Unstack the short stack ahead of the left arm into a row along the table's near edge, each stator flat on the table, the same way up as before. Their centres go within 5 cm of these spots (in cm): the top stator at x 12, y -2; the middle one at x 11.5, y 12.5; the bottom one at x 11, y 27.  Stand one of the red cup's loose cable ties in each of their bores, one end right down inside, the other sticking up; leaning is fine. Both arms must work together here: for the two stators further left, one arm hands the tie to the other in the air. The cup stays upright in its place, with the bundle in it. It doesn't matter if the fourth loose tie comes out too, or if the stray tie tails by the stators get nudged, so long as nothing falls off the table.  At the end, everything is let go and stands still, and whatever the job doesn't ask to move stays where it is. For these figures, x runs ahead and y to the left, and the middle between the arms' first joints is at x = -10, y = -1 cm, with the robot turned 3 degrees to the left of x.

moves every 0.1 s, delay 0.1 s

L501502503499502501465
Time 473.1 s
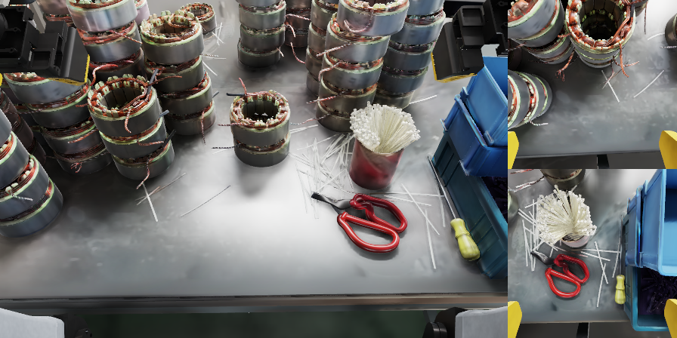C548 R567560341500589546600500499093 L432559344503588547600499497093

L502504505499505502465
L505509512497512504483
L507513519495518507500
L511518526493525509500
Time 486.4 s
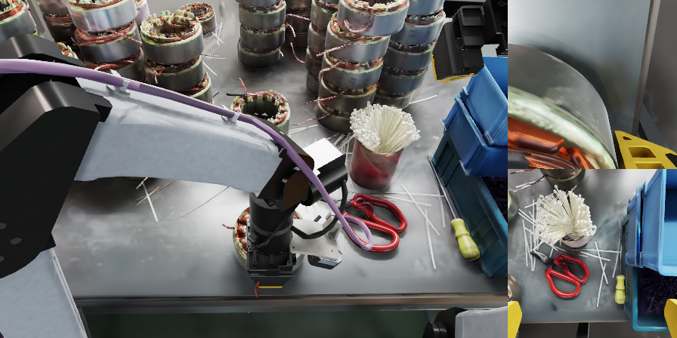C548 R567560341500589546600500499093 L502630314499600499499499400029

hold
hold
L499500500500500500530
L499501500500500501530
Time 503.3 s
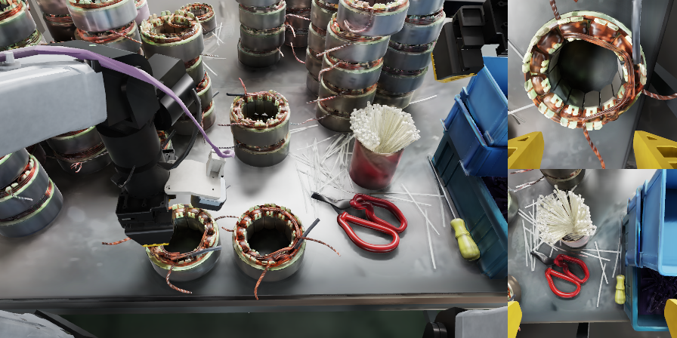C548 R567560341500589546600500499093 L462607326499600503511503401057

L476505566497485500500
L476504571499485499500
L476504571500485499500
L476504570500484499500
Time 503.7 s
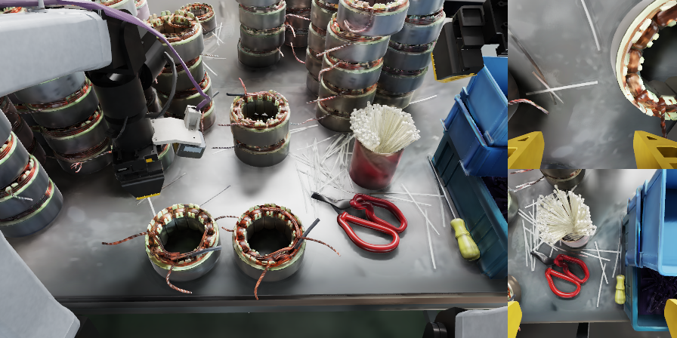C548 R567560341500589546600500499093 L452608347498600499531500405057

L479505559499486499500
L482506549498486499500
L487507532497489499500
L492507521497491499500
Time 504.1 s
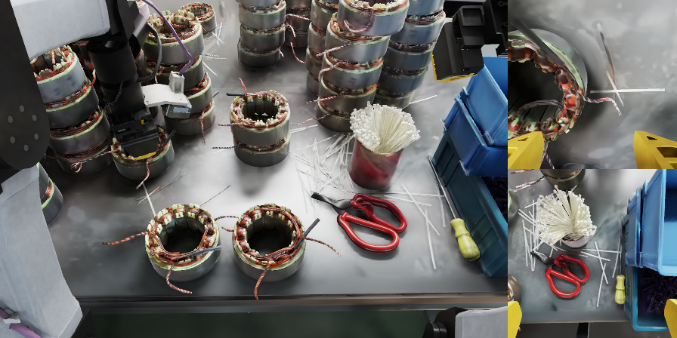C548 R567560341500589546600500499093 L445609367498600501543502410057

L496507510497494499500
L498506506497496499500
L499507504498497499500
L499507505498497499500
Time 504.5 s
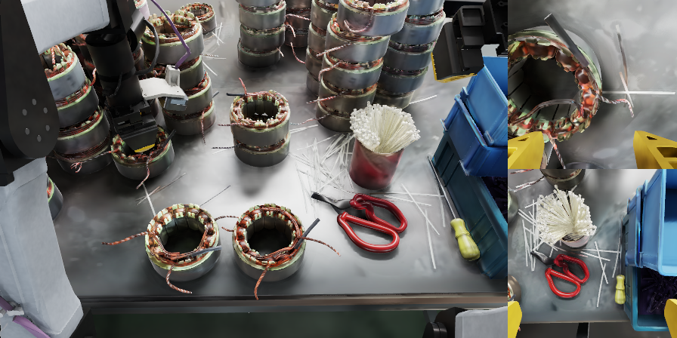C548 R567560341500589546600500499093 L444609369498600500547501412057

L499508505498498499500
L499508505498498499500
L499507505
L500504503
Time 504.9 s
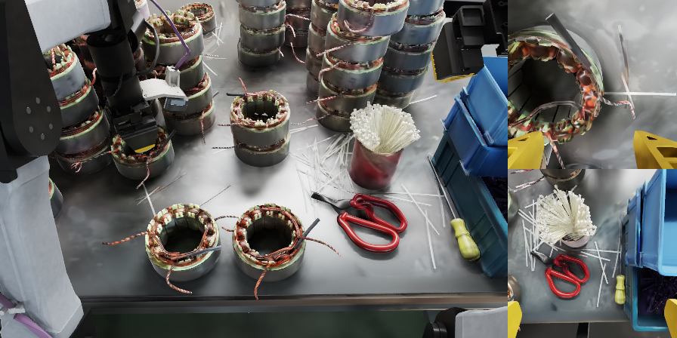C548 R567560341500589546600500499093 L443610370499600498548499412057

L501500502
hold
hold
hold
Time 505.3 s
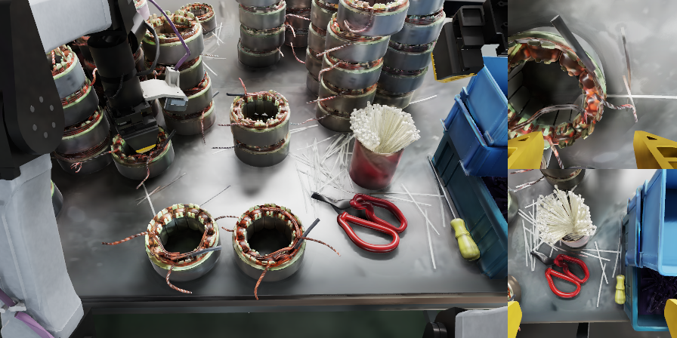C548 R567560341500589546600500499093 L444610371499600498549499413057

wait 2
L501504500
L502507499
L504518499
L505529498
L505537499
L504536503
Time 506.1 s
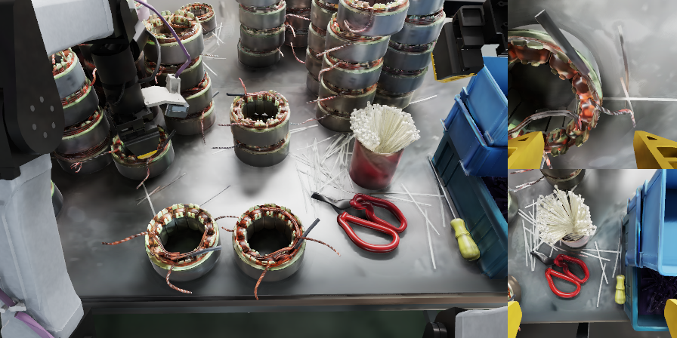C548 R567560341500589546600500499093 L444615369499600496550497413057

L504531507504500500500
L504525507504500500500
L504521506503501500500
L504519505503501500500
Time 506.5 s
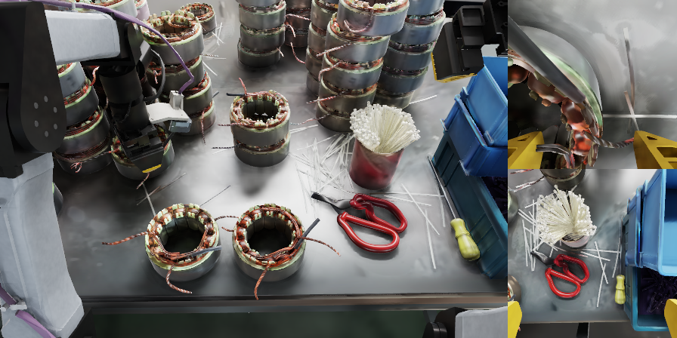C548 R567560341500589546600500499093 L444622369499600496550497414057

L504519503
L504519502
L504518502
L504514502
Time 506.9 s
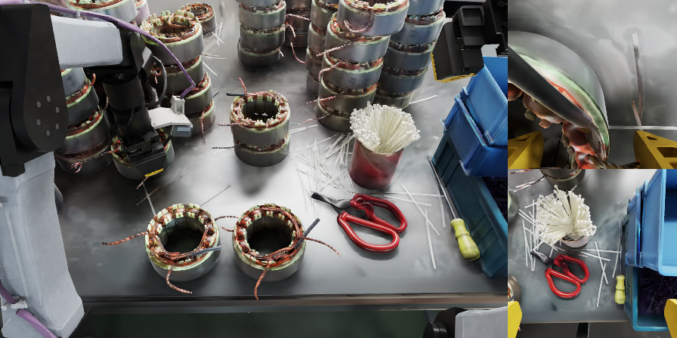C548 R567560341500589546600500499093 L444626370499600497550498414057

L504514501
L504515501
L504514500
L504512499
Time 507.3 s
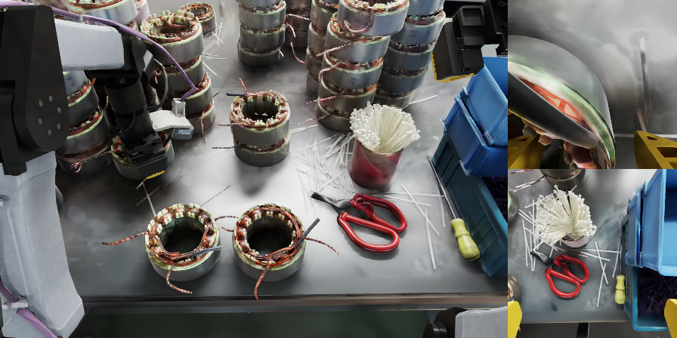C548 R567560341500589546600500499093 L444628370499600498550499414057

L504510499
L504509499
L504508499
L504508499
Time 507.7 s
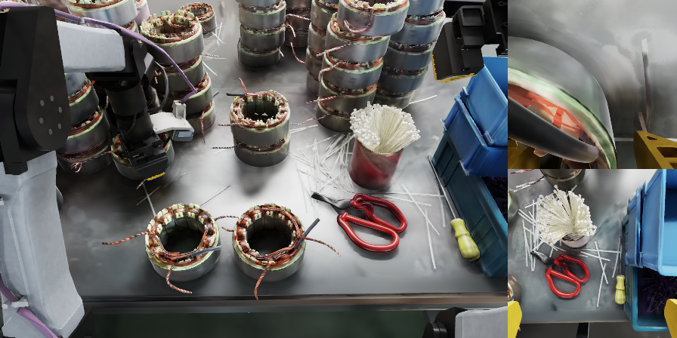C548 R567560341500589546600500499093 L444629370499600498550499414057

L504506500
L503504500
L501502501
hold
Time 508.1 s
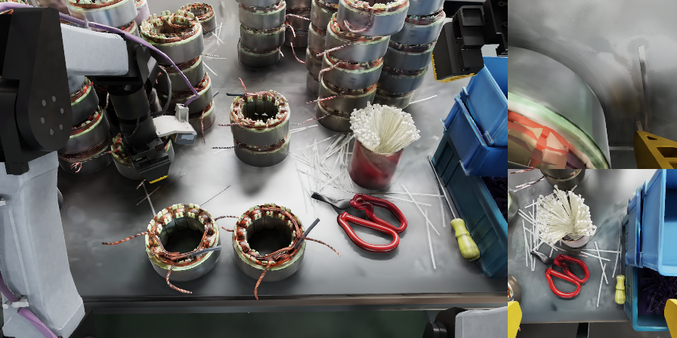C548 R567560341500589546600500499093 L445630370499600499550499413057

hold
hold
L500500499500500500460
L500500499500500500460
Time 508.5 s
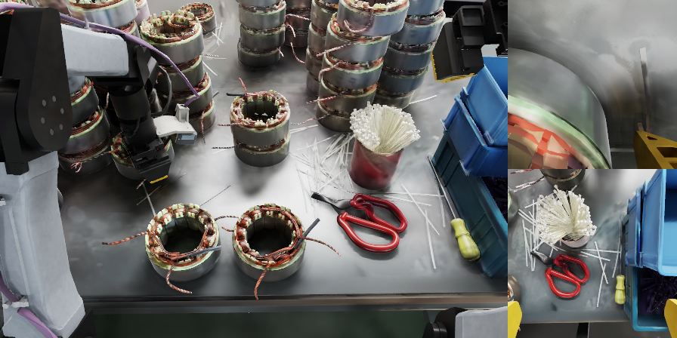C548 R567560341500589546600500499093 L445630370499600499550500413047

L499500499499500500462
L500500499499501500472
L500500499499501500472
L500500499499501500472
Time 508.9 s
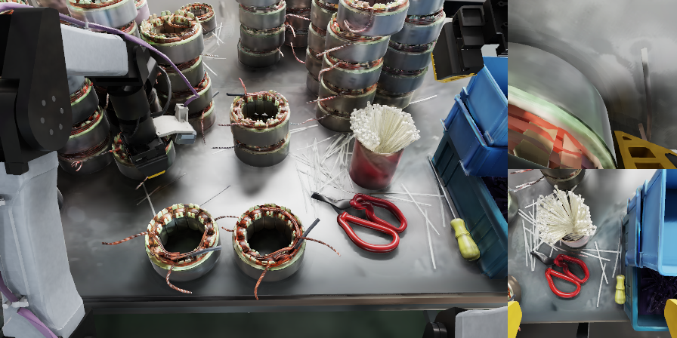C548 R567560341500589546600500499093 L445631370500600499550499414029

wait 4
L500492499
L500485499
L500472499
L499460500
L498456501
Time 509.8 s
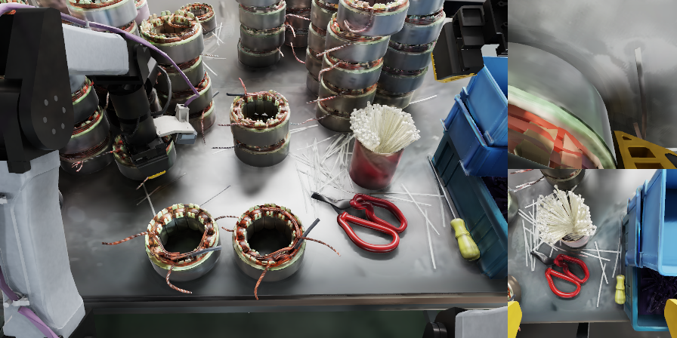C548 R567560341500589546600500499093 L445630369501600495550495414028

L498453503504500502490
L497455508507500502490
L497457514510500502490
L497459519513500502490
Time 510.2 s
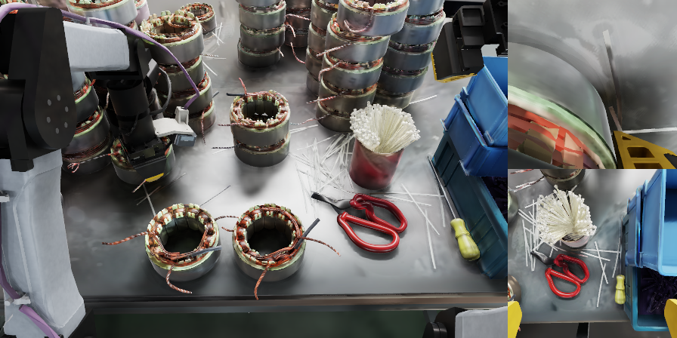C548 R567560341500589546600500499093 L445628365501599486550487414028

L497460521514500502490
L497460522514500502490
L497461521514500502490
L498465519513500501490
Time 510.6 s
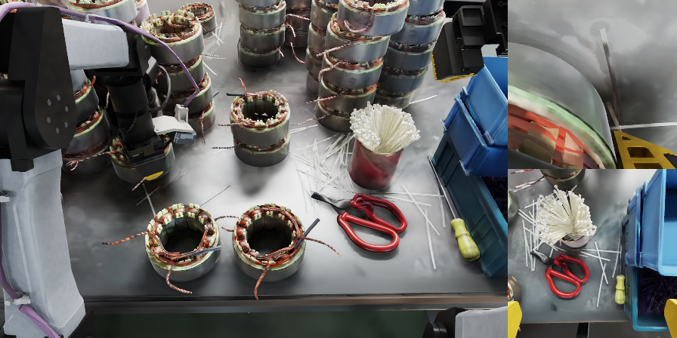C548 R567560341500589546600500499093 L445627366501599487550488414028

L498471514512500501490
L498475509509500501490
L498478507508500501490
L498483506507500501490
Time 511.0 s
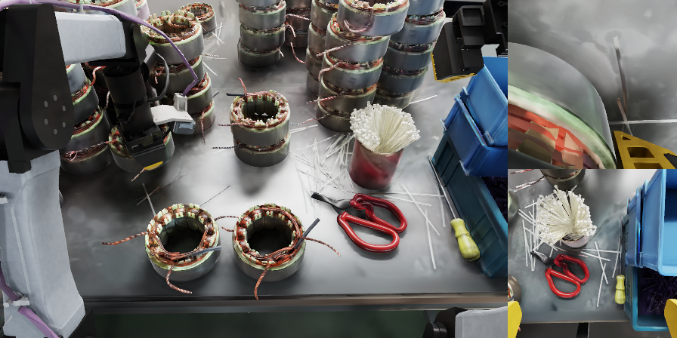C548 R567560341500589546600500499093 L445623368501600492550492414028

L498489505505500501490
L498496505503500501490
L499501504
L499503503
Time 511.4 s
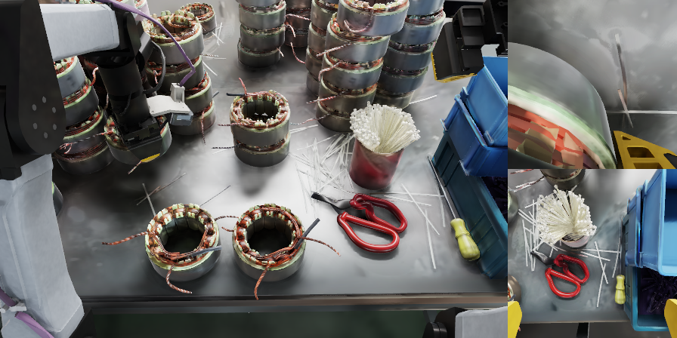C548 R567560341500589546600500499093 L445618369501600497550497413028

L500503503
R500502501501501501460 L499503500501502500490
R499505502502503501460 L498503496501504500490
R498511504506507503460 L496503485500510500490
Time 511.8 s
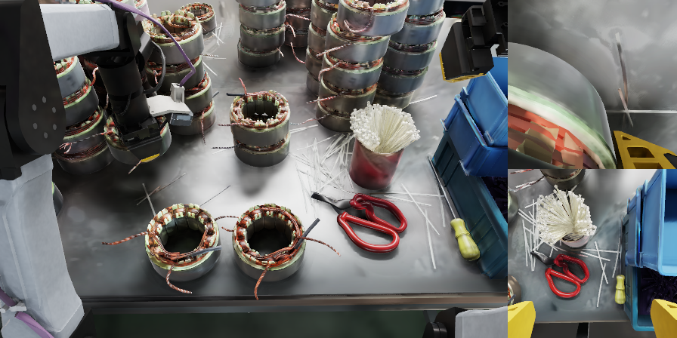C548 R567560341500589546600500499065 L445618369500600497549497413028

R497515507510511504472 L493503475500515500490
R495516511515514505482 L490503464500521500490
R495515517519517506495 L489503459500525500490
R497516521522519506500 L487504457500527500490
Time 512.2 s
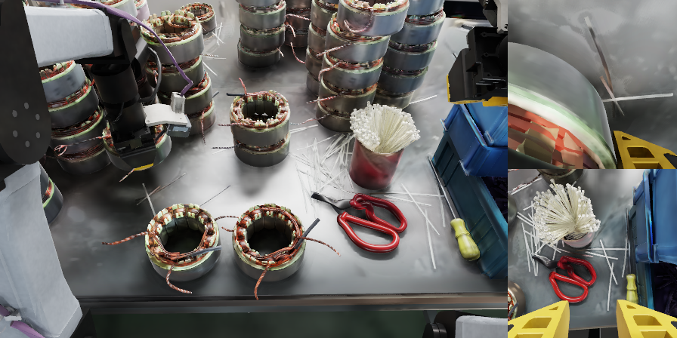C548 R565569340500587549599505491027 L444617361500600497535497406028

R499515524523521507500 L485507460500528499490
R501512525523521506500 L485509461501525499490
R502508525523522506500 L486511461500522499490
R504501523520518505500 L491512470500516498490
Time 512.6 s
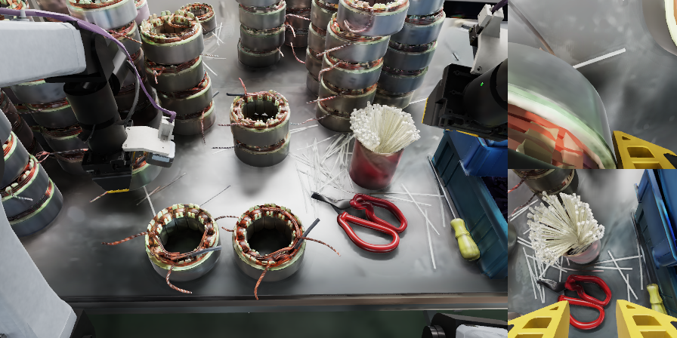C548 R563579343504580560596514475027 L440615347499600497511497401027

R505498520519516504500 L492514469499511498490
R505498519519516504500 L492515466499506497490
R503503517519516504500 L491517459499503497490
R503505516518516504500 L491517454498501496490
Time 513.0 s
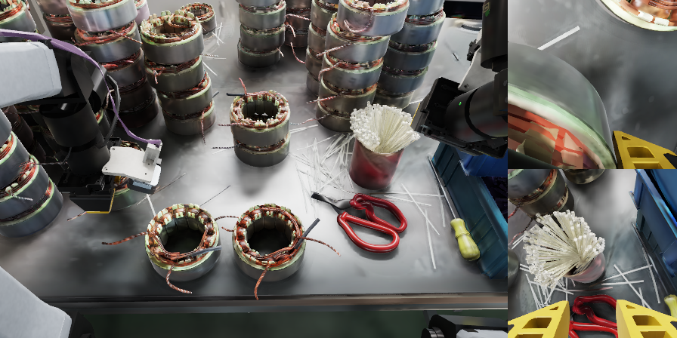C548 R562585346509573568591522464027 L436615337497600499500499400027

R505503516519517504500 L492517454497501496490
R506501516519517504500 L493518456497501496490
R507494514516513503500 L497517469496502496490
R507494514517513503500 L500525474495502495490
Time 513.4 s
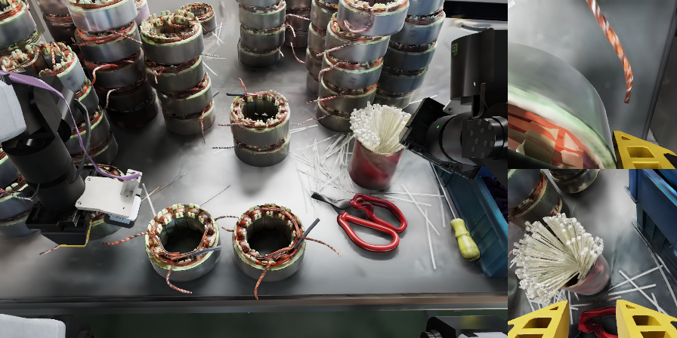C548 R562591348516567573585529455027 L431615323495600502500502400027

R507495513517513503500 L501531479495502494490
R505501511516513503500 L502535481496501494490
R505498510514511503500 L502532484496500494490
R506494511514511503500 L504529492498500494490
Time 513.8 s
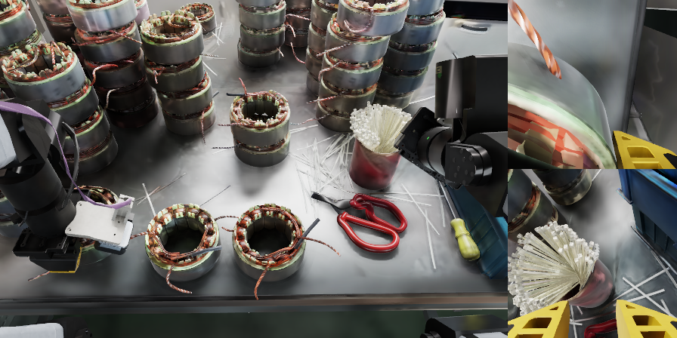C548 R562595349521561577579535450027 L429619315495600498499498400027

R506492510513510503500 L505527500500500495490
R505495509512509502500 L505527503500500495490
R505497507510508501500 L506526502499500495490
R504498507509507501500 L506526500498500494490
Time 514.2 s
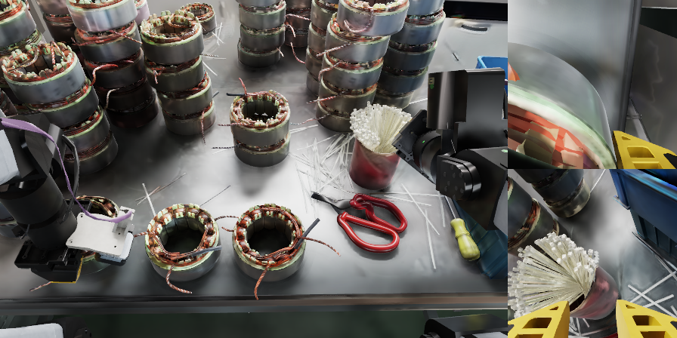C548 R563596351525555580574542448027 L429623314495600500499500400027

R504496506508506501500 L507525498497500494490
R504497506508506501500 L507526497496500494490
R504498505507506501500 L507527497496499494490
R503498505506505500500 L507526497496499494490
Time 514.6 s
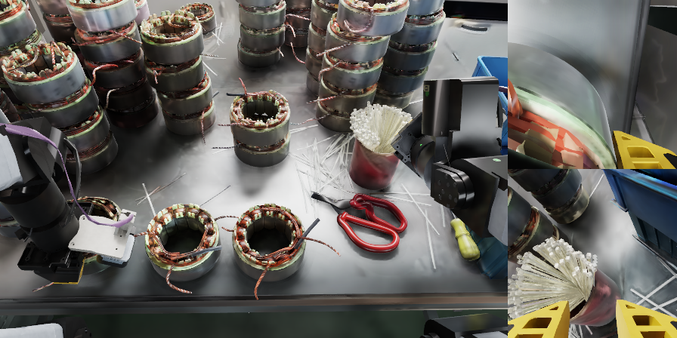C548 R564597352527553581572545447027 L429624315495600501498501400027

R503497504505504500500 L507524497496499494490
R503495504505503500500 L507522497495499494490
R503496503504503500500 L507521497495499494490
R503496503504503499500 L507521497495499494490
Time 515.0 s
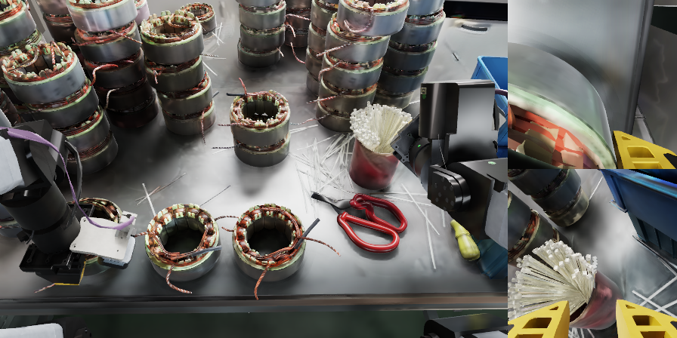C548 R564597352528552581571546446027 L429625315495600502498502400027

R503497502504502499500 L507522496495499494490
R502497502503502499500 L507519496495499494490
R501498502 L507514497496499494490
R500497502 L506507499498499495490
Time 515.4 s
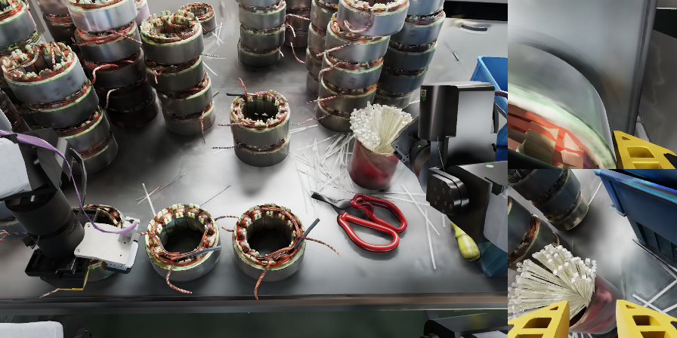C548 R564597352530549582570547446027 L429629314496600498499498400027

L504503501500500497490
L503501500
L502501498
L502501496
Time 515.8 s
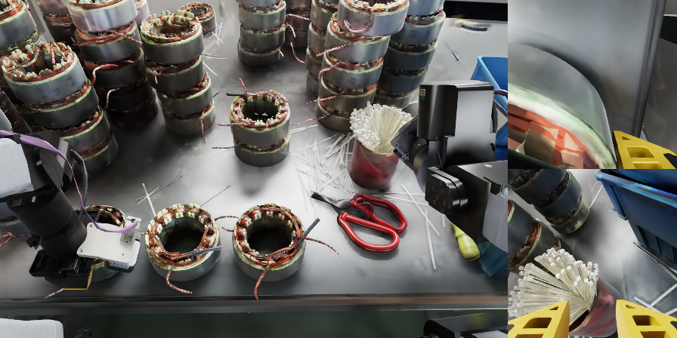C548 R565596353531548582570547446027 L430630315499600499499499400027

L502501496
R500502502 L502501496498500499531
R502503504 L502501496498500499531
R504507511 L502501495498500499525
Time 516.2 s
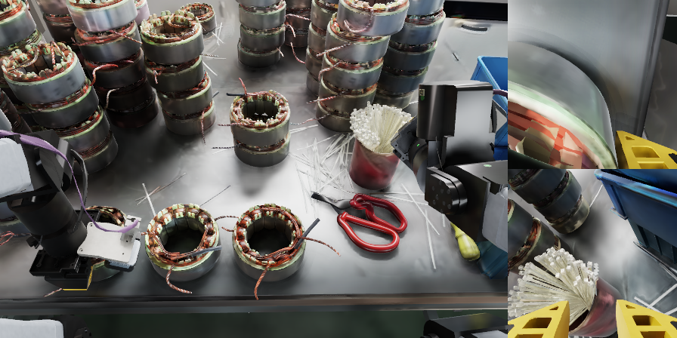C548 R564596353531549582570547446027 L430630316499600501499501400044

R507510516 L501503487494500499500
R507512518 L501498484493500500500
R506510518502498501500 L501492484493500500500
R502507516502496501500 L501475485494500500500
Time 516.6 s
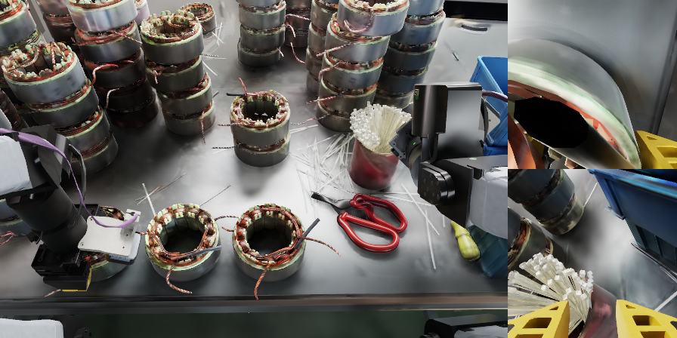C548 R567601358533550580568546443027 L430629317500600503499503400057

R500505513502496500500 L500460488495500500500
R499503509501495500500 L504446489494500500500
R499502507501495499500 L508440487492500500500
R499502504500496499500 L528444495493496490500
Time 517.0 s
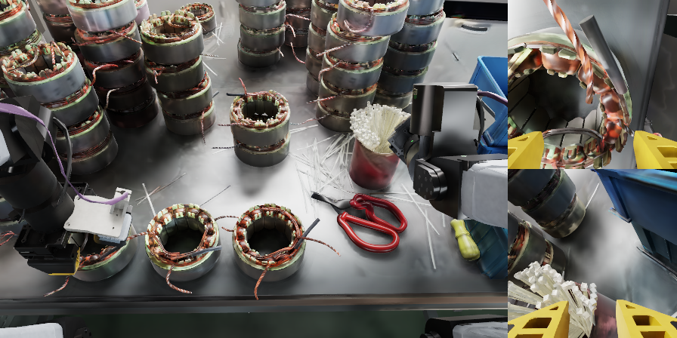C548 R567602361532549581568548444027 L430615320499600507499507400057

R499503503500496499500 L547452498493492481500
R499503501499496499500 L562462503493488473500
R498503500499496499500 L568468509493486470500
R499504500498496499500 L571471514493484468500
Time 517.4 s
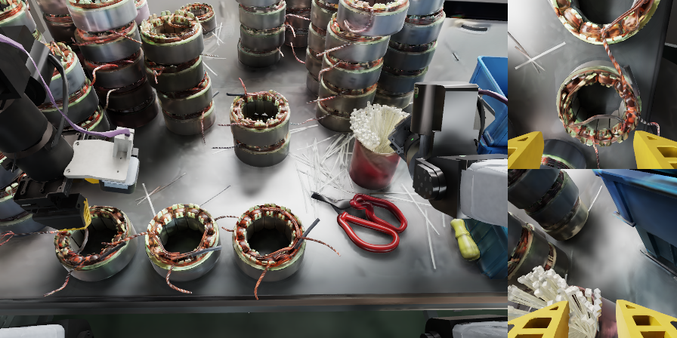C548 R567602362532548582568549445027 L442597327514598514504513401057

R499504500498496499500 L571470519494483468500
R499504500498497500500 L571468523495482468500
R498503500 L570466529497482468500
R498502500 L569465534498482469500
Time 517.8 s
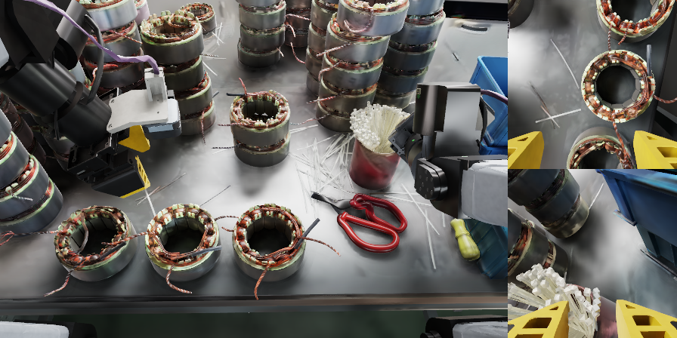C548 R567602362530548582569548446027 L463586333541590517519510402057

L568464538500482469500
L561468537500484472500
R501501499 L553471535501486475500
L540478530501489481500
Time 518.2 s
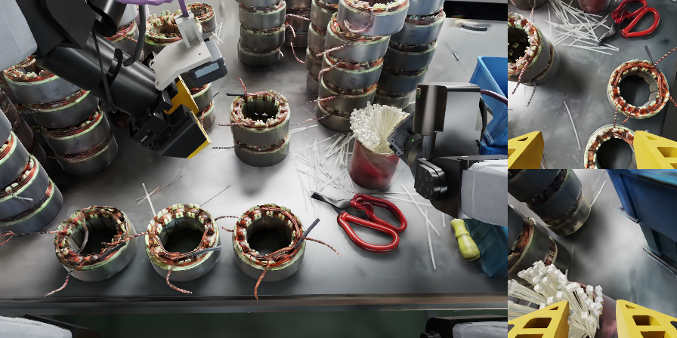C548 R567603362529549582570548447027 L481576341560576526535504406057

L530483525501491485500
L519489519500494490500
L513494514500496494500
L510498511500498496500
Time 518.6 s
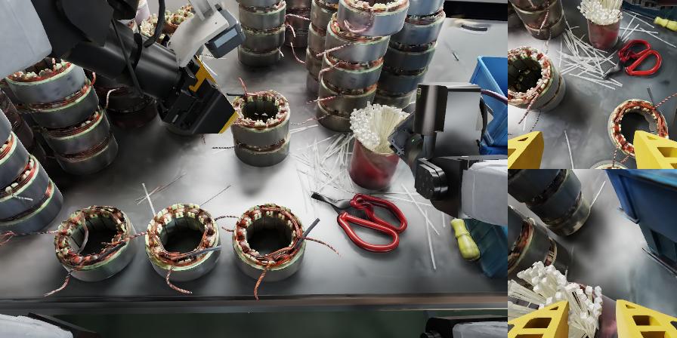C548 R567603362529549582570548447027 L488571346566568532543500410057

L509499509
L508500508
L508501508
L506501506
